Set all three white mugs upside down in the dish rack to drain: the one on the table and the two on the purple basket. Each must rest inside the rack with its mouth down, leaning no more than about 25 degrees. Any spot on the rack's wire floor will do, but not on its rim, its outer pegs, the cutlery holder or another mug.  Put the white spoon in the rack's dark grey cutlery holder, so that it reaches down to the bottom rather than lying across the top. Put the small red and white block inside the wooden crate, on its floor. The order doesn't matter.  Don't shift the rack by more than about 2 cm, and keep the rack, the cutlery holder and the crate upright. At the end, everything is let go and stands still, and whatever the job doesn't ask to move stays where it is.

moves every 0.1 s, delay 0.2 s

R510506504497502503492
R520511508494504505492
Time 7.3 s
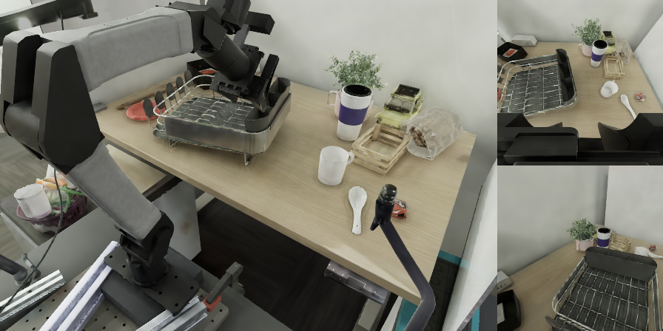C538 R501585411543567561582500443073

R535523513489506510478
R545538512483509515487
R550551508479511519478
R547558505477511522500
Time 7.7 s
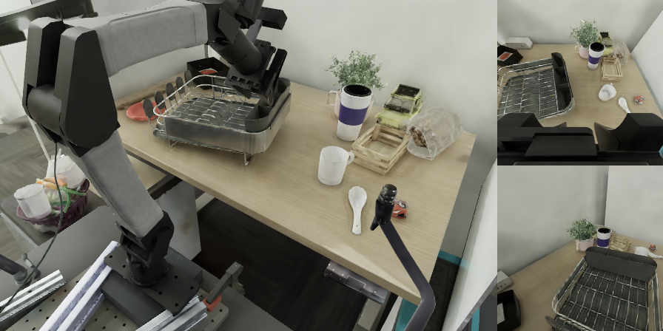C538 R510585416544569557579500439048

R545559502478511522489
R544558501479511522500
R540557499482511520500
R536556497483511518500
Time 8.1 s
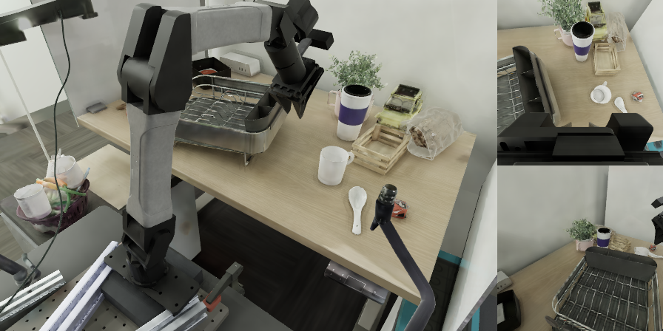C538 R531599423539583540572499430032

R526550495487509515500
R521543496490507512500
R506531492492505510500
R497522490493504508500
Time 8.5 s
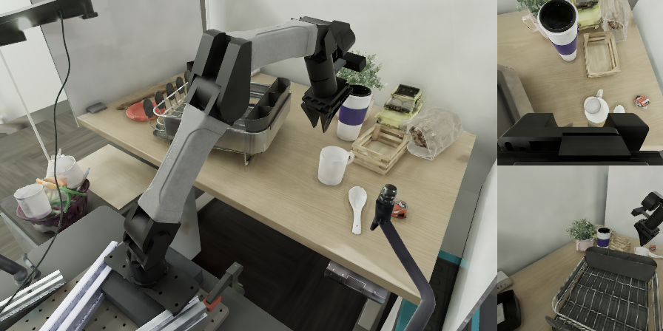C538 R547611428533590529565500424030

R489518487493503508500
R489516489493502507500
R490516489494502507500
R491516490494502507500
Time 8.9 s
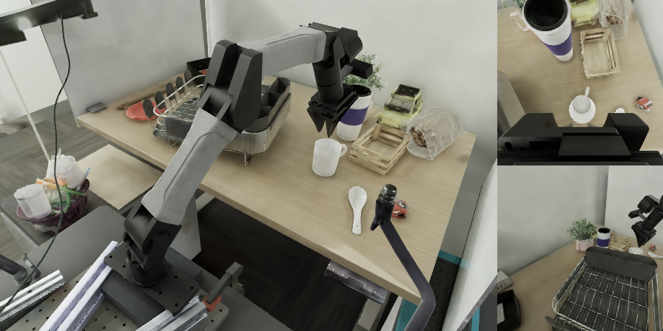C538 R550614428532591527564500423030

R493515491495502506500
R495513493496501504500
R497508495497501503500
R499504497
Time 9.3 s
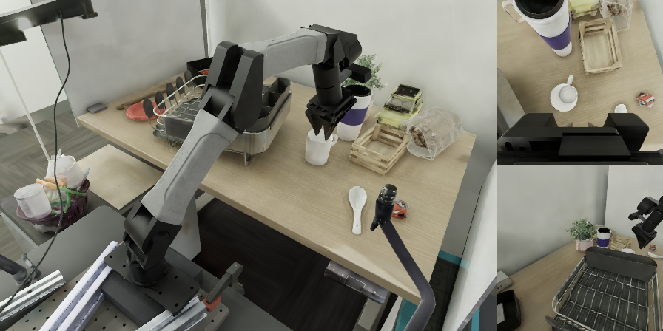C538 R548616427528593524563501422030

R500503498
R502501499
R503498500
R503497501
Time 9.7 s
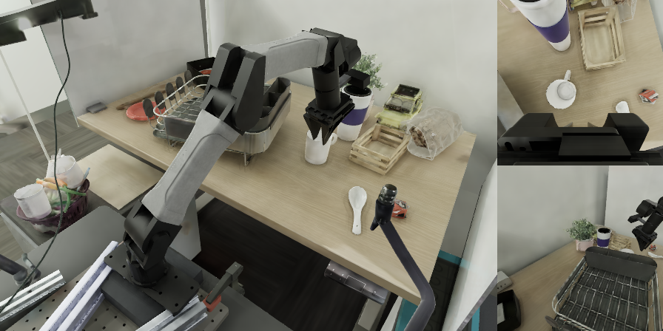C538 R547618426526594521563500422030

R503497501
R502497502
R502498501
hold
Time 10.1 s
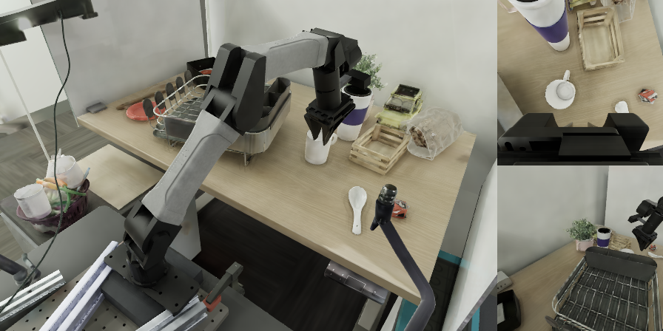C538 R547618426526594521562500422030

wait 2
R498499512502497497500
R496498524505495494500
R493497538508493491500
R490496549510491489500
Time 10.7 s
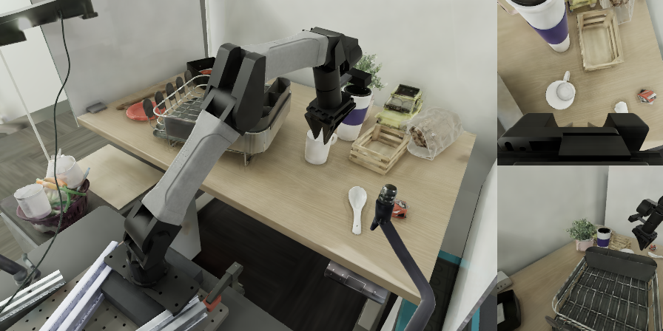C538 R548618426527594522562500422030

R490489549511490488500
R493486549512491487500
R498488544512492488500
R501486532510495490500
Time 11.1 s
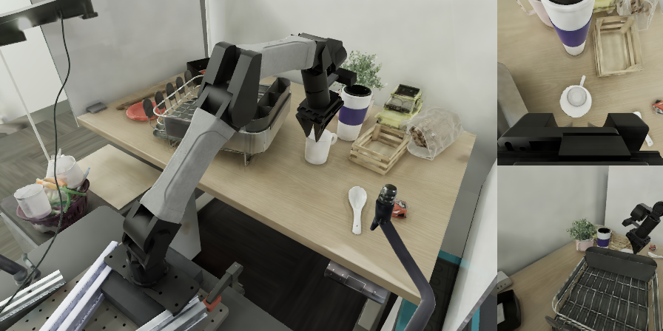C538 R544622436529592527568500427030

R505492525508497492500
R506500519506498494500
R504505517504498496500
R504510516503497497500
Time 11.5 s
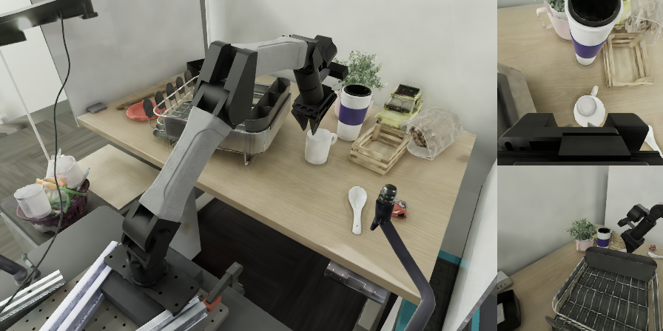C538 R544622444533588534571500430030

R502515514501497498500
R502515514501497498500
R502511514502498498500
R503505515503498497500
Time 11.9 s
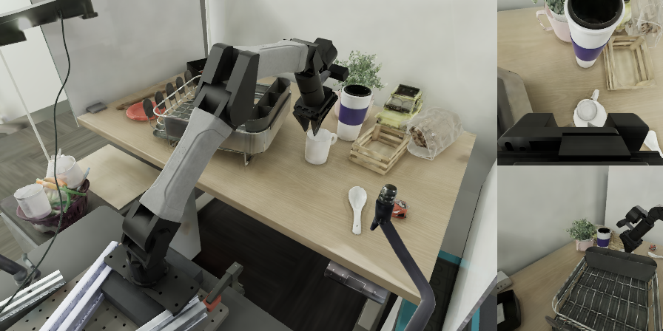C538 R545625445534588534571500430030

R504503515503498497500
R504503515503498497500
R503504515503497497500
R502503513502497497500
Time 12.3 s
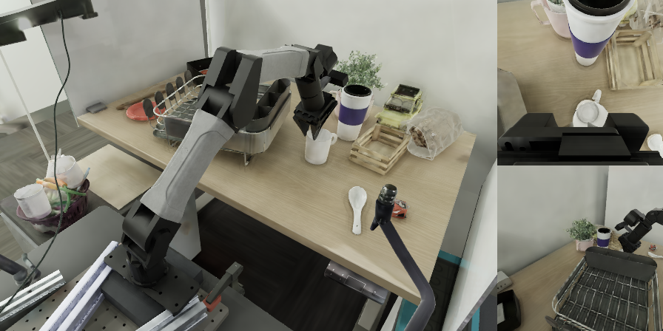C538 R545628446533588534571500430030

R501501512503498497500
R501499512503498497500
R501497512503498497500
R500498511503498497500
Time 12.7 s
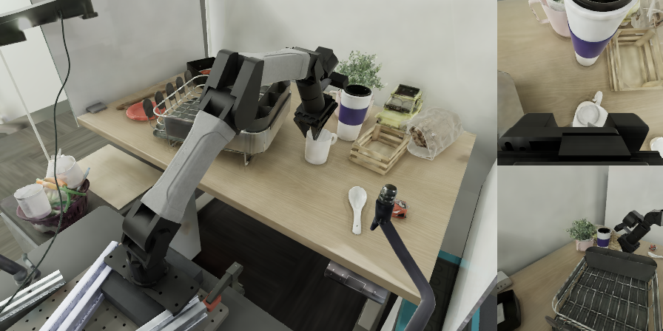C538 R546630447533588533571500430030

R500498511503498497500
R500498510502498497470
R500499506501498498470
R500500502500499499483
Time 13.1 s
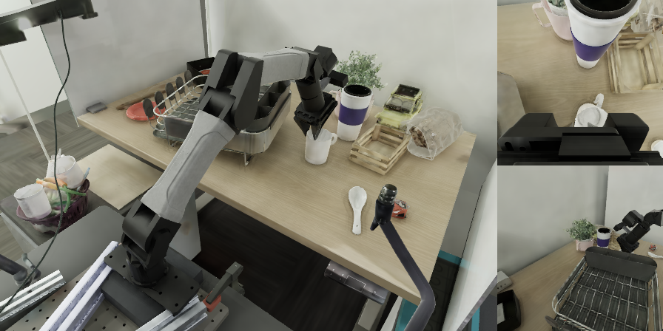C538 R546629449534587535572500430024

hold
R501501498
R501501498
R501501498
